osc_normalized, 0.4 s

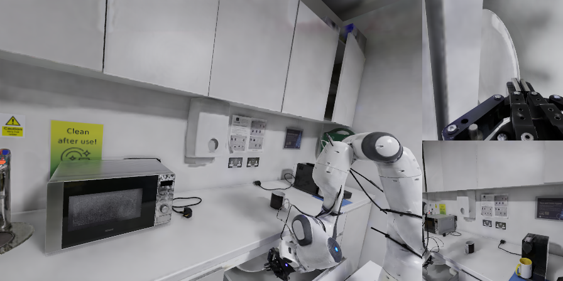R 339 318 -120, 67 6 -74, -73 -11 -67, 4. Camera -119 965 501, 86 -50 -10, -49 -86 12

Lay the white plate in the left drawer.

[0.118, 0.055, -0.078, 0.020, -0.116, 0.261, 1.00]
